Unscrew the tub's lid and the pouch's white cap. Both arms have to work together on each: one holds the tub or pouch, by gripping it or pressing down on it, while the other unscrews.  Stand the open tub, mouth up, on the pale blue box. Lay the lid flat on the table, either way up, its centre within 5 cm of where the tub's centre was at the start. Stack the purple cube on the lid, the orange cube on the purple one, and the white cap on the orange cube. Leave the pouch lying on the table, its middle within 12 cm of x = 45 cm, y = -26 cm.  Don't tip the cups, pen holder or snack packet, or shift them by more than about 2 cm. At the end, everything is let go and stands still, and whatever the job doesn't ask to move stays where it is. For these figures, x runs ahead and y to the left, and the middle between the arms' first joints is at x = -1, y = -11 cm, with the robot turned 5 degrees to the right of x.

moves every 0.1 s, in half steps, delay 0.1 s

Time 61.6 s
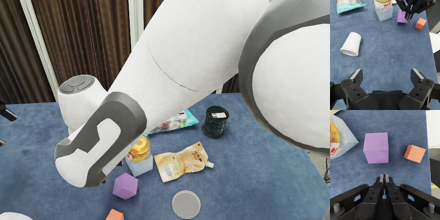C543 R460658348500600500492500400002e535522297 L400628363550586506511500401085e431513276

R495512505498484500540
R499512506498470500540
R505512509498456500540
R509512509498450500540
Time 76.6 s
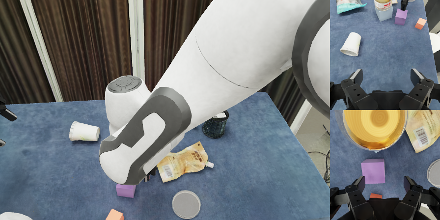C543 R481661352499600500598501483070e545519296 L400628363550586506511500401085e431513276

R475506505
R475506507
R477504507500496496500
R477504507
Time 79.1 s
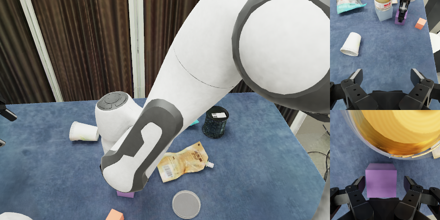C543 R476673353502600499599497488070e539526309 L400628363550586506511500401085e431513276

R492516503
R492516503
R492510503
R492506503
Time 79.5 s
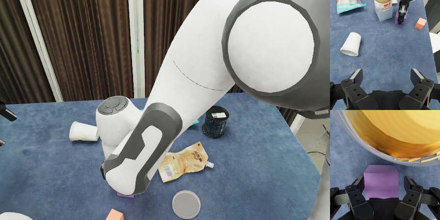C543 R476676353503600499599497488070e538528311 L400628363550586506511500401085e431513276

R490500503
R490498503
R492496503
R492494501
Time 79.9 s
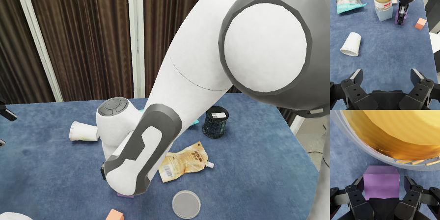C543 R476677353502600499599498488070e538528312 L400628363550586506511500401085e431513276

R494492501
R498492500500500502477
R500494498500500502477
R500494498500500502478
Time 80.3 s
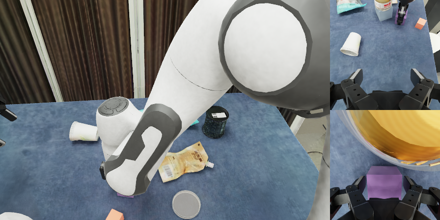C543 R475677353501600500599499488053e538528312 L400628363550586506511500401085e431513276

R500494498500500502494
R502494498
R502494496
R502494496
R502494496
R502494496
R502494496
R504494496
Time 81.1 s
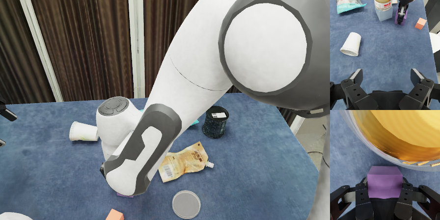C543 R474677354500600500599500488047e538528312 L400628363550586506511500401085e431513276

R504496496
R504496496
R504496498
R502494498
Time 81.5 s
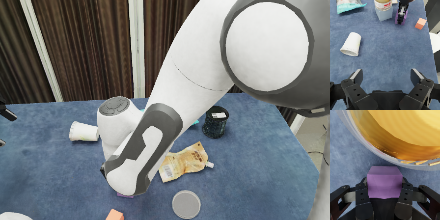C543 R475677353500600500599500487047e538528312 L400628363550586506511500401085e431513276

R502496498
R500496500
hold
hold
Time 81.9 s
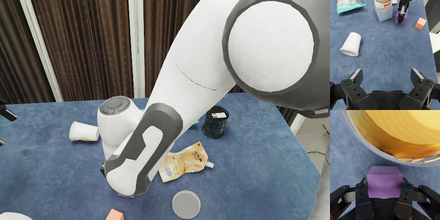C543 R475676353500600500599500488047e538528311 L400628363550586506511500401085e431513276

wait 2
R500494498
R500486498
R500478496
R502472496
R506478499
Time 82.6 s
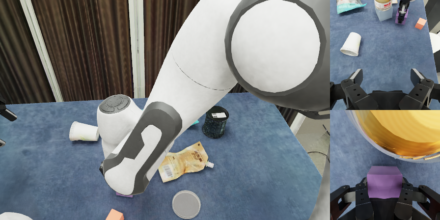C543 R474675353499600500599501488047e539527310 L400628363550586506511500401085e431513276

R506484499
R508492499
R506498499
R506500499
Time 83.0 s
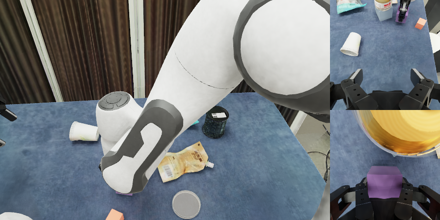C543 R474672353499600500599501488047e539525308 L400628363550586506511500401085e431513276

R504500498
hold
hold
hold
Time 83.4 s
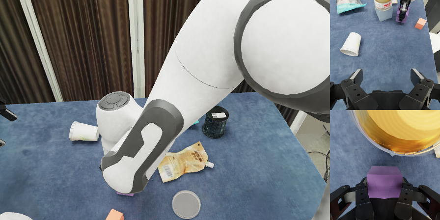C543 R475672352500600500599500488047e540525308 L400628363550586506511500401085e431513276

hold
hold
R513482493
R526464485
R553460478500506500500
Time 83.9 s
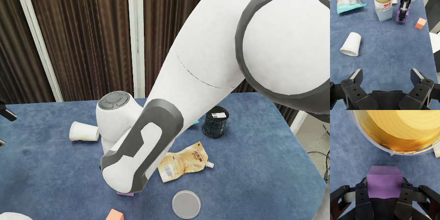C543 R475672352500600499599500487047e540525307 L400628363550586506511500401085e431513276

R580460473502512498500
R573472478504510498500
R581480479504514498500
R583486479504516500500
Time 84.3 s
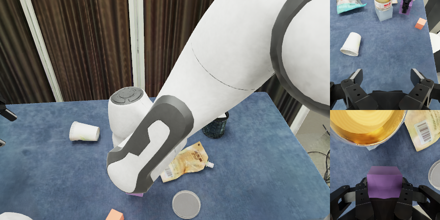C543 R484667349501600498598499483047e544520300 L400628363550586506511500401085e431513276

R573492482504516502500
R578492483504516502500
R582492483504518502500
R572490486506516501500
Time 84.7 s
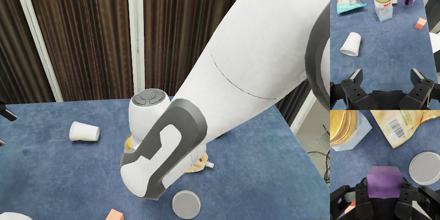C543 R496666346501600497597498474047e547517292 L400628363550586506511500401085e431513276

R578488487506518501500
R580488485508518501500
R574488488506516501500
R571490492508514501500
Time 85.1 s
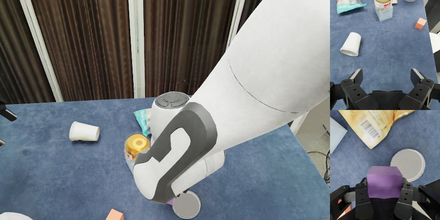C543 R507665343501600497594498465047e549515284 L400628363550586506511500401085e431513276

R565492495508514501500
R555496498506512501500
R546498499506510501500
R530506503506506503500
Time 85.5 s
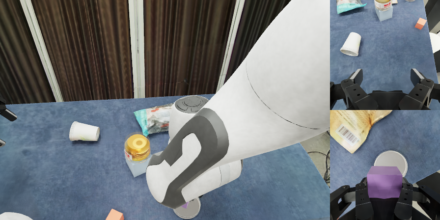C543 R517665341501600498591498458047e550514278 L400628363550586506511500401085e431513276

R517512506506504503500
R509516507
R503520508
R501522508
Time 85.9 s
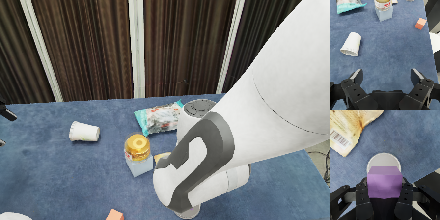C543 R521666340501600499590499456047e550514277 L400628363550586506511500401085e431513276

R499528508
R495528507
R493528507
R489524507
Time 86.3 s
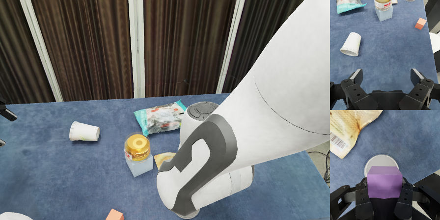C543 R522667340501600500590499456047e550514278 L400628363550586506511500401085e431513276

R487520507
R487518509
R487516509
R487516507
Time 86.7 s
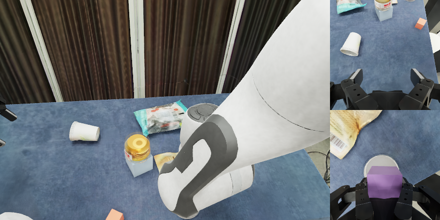C543 R522668340501600501590500456047e550514280 L400628363550586506511500401085e431513276

R491514505
R493510505
R497504506
R500500504
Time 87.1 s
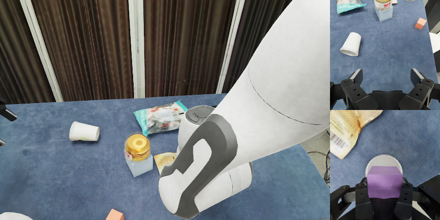C543 R521670341500600500590500456047e550515284 L400628363550586506511500401085e431513276

hold
R502496500
R502496498
R502496498
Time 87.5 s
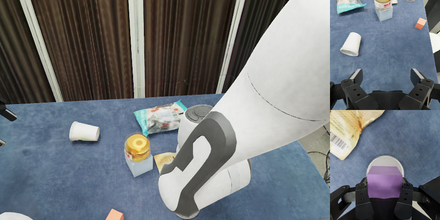C543 R520670341500600500590500456047e550515286 L400628363550586506511500401085e431513276

R502496498
R502496498
R502496498
R502496498
R502496498
R502506498
R502516498
R502516498
R502516496
